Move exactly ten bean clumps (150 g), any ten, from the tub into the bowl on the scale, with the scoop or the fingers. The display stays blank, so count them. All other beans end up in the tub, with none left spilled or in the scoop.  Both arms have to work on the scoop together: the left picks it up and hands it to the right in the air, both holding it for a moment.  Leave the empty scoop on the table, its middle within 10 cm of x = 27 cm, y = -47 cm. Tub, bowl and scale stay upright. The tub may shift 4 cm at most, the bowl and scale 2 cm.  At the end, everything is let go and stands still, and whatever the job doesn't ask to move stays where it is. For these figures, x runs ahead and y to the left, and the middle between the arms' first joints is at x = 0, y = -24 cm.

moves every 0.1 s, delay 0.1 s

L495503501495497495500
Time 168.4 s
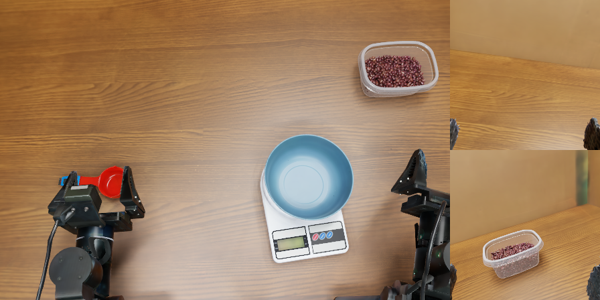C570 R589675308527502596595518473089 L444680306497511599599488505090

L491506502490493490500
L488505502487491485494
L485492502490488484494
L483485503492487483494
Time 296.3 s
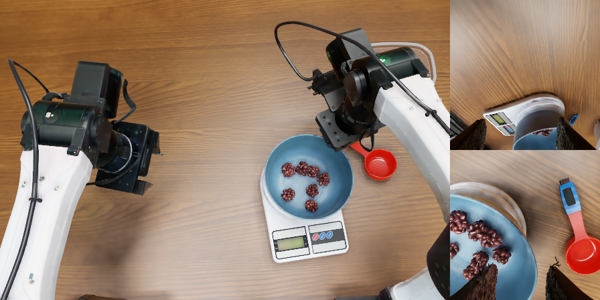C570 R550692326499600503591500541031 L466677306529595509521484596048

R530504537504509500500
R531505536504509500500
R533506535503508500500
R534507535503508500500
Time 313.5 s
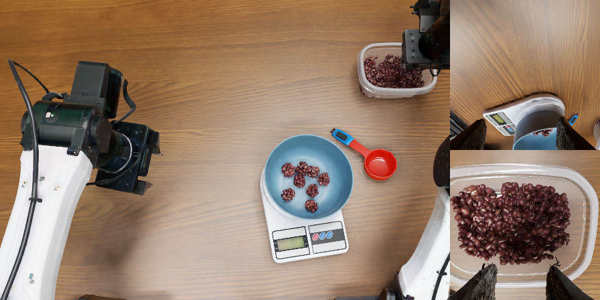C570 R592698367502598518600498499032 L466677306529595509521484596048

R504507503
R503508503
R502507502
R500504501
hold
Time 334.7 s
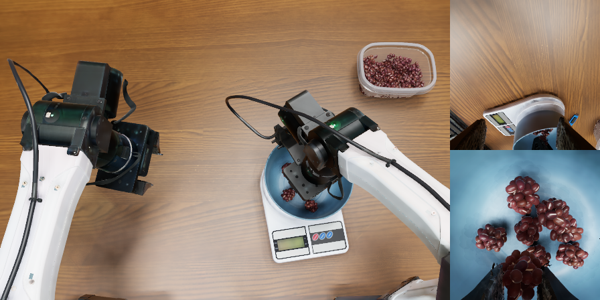C570 R534706304499600501583501556020 L466677306529595509521484596048

R505508494499502498490
R505507495
R506507494
R506507494
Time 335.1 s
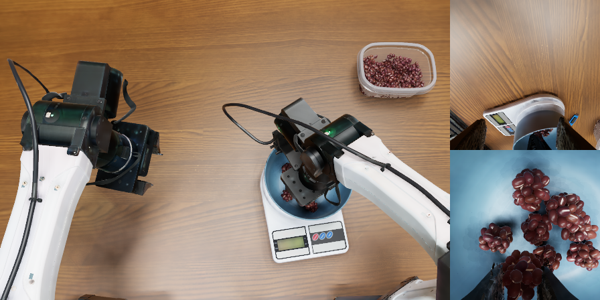C570 R534706304499600501584501555020 L466677306529595509521484596048

R506504494499500498514
R506501495499500498513
R511492503499500498509
R517483511
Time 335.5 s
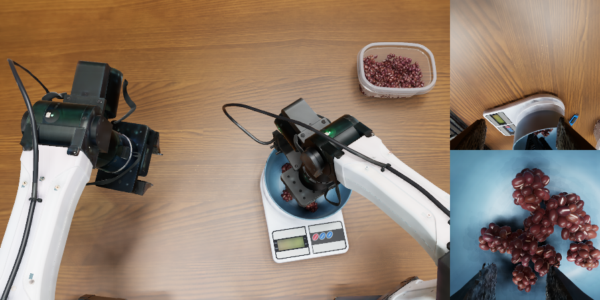C570 R535706303500600499584501555031 L466677306529595509521484596048

R518474521
R519470526
R521473527
R523478528501497499500
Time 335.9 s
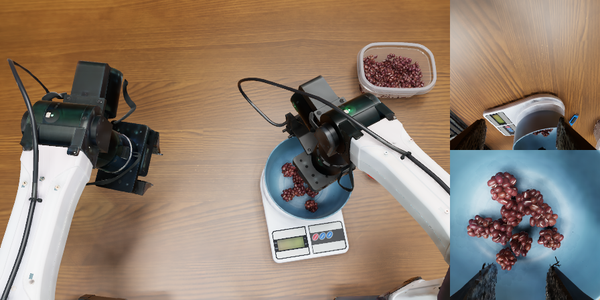C570 R540695310499600501585500552031 L466677306529595509521484596048

R525489530500502499500
R527496532501506499500
R529503533501509499500
R530506532501510499500
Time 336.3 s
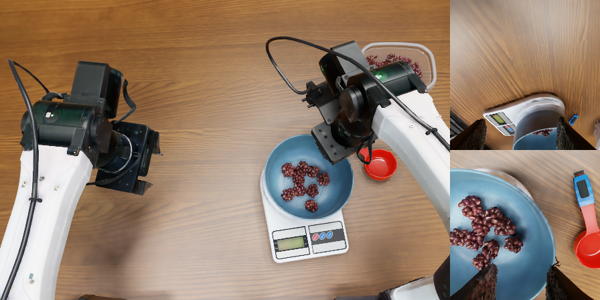C570 R548690321498600505589500545031 L466677306529595509521484596048

R530508532500510499500
R530508533501509499500
R531509534502509499500
R532510533502509499500
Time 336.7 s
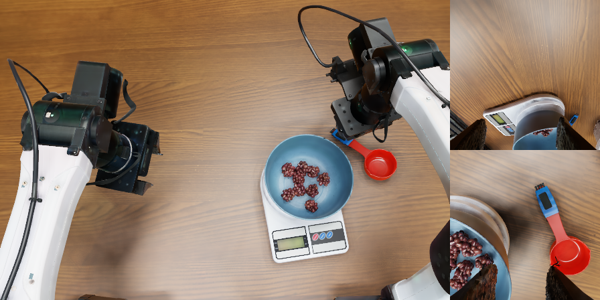C570 R556691332498600507594499533031 L466677306529595509521484596048

R533512532501509499500
R534513531501508500500
R534513530501508500500
R534513530501508500500
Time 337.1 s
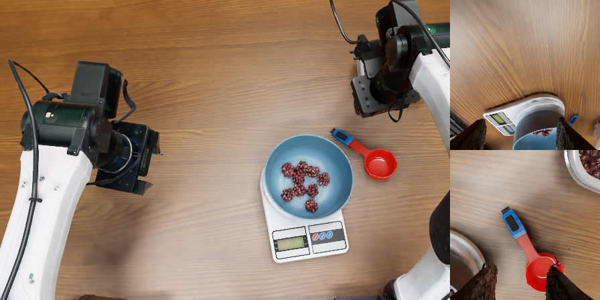C570 R567693342499599511598499521031 L466677306529595509521484596048

R533514530501508500500
R533514530501508500500
R533515529501508500500
R533515530501509501500
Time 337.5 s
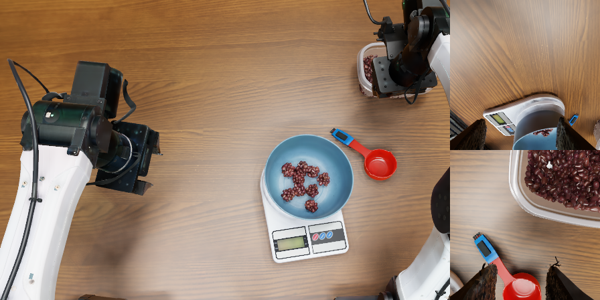C570 R576694352500599514599498512031 L466677306529595509521484596048

R523513519500506501500
R521513517499506501500
R520512517499506501500
R522513517499507501500
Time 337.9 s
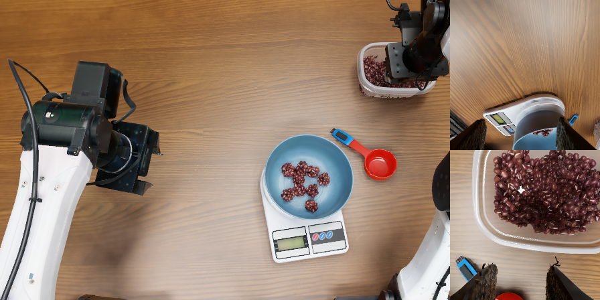C570 R583695360500598517600499506031 L466677306529595509521484596048

R518515508498505501500
R515514506498505501500
R513512507498504501500
R514512508498504501500
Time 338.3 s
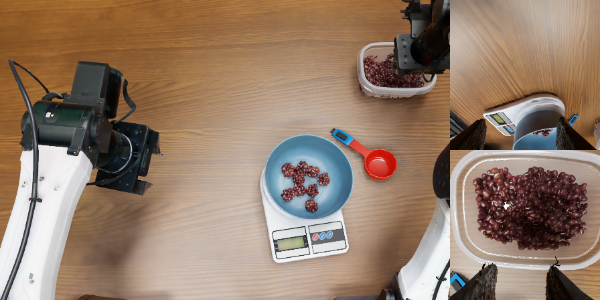C570 R587696364501598519600499501031 L466677306529595509521484596048

R514514506497504501500
R513514504497504501500
R512514504497504501500
R511513503498504501500
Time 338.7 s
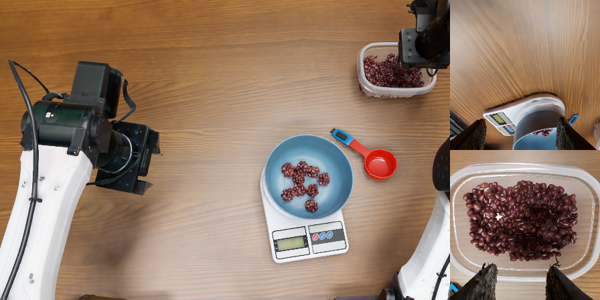C570 R589697367501598519600499499031 L466677306529595509521484596048

R512513504498504501500
R510513502497503500500
R508513501497502500500
R507513498497502500500
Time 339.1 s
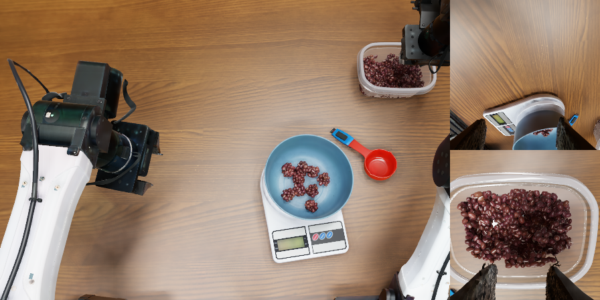C570 R591697368501598519600500497031 L466677306529595509521484596048

R507513498497502500500
R506513497497501500500
R506512497497501500500
R506511498497501500500
R504509498
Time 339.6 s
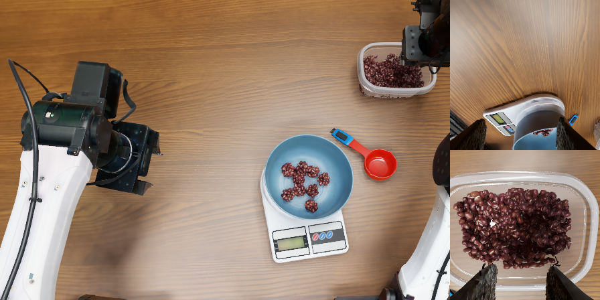C570 R592699368501598518600500496031 L466677306529595509521484596048

R502505499
hold
hold
hold
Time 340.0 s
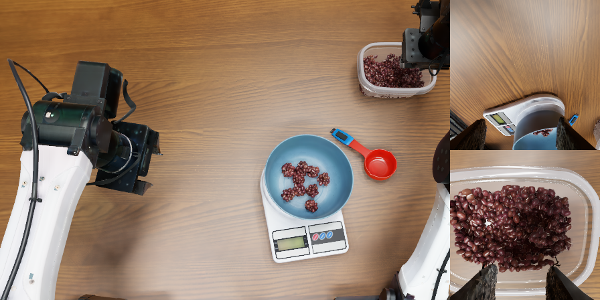C570 R592700368501599517600500495031 L466677306529595509521484596048

R497510506497500500500
R493521512495500500500
R489531518493500500500
R487533516492500500500
R487522514495499499500
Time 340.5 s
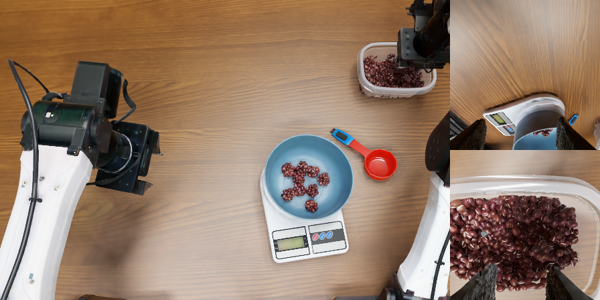C570 R591709372499600508600501495031 L466677306529595509521484596048

R492514508498499499500
R496510503498500499500
R497511500
R497515499497500499500
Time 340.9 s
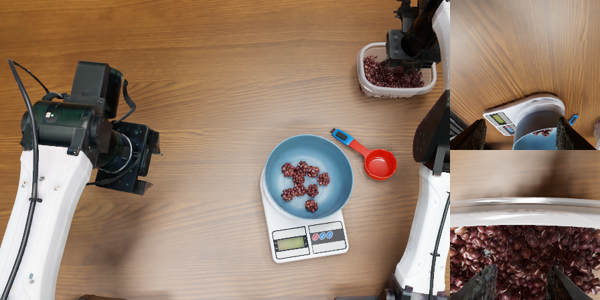C570 R590714373499600506600501495031 L466677306529595509521484596048

R497516496496500499500
R497516496496500499500
R496515495496500499500
R496514495496500500500
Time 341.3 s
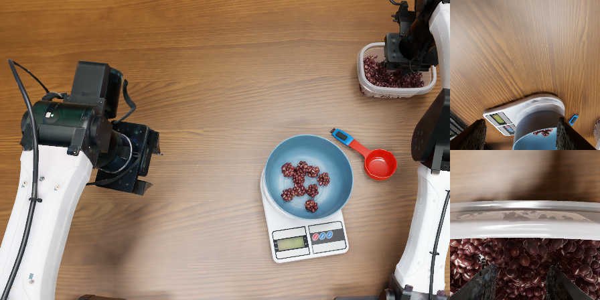C570 R590717373500600503600501495032 L466677306529595509521484596048

R496514494496499500500
R495516493496499500500
R495514493496499500500
R496511494497499500500
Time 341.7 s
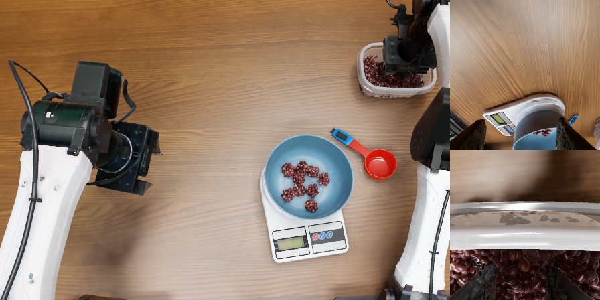C570 R590719372499600502600501495032 L466677306529595509521484596048

R496508496
R496508496
R496507496
R496507496
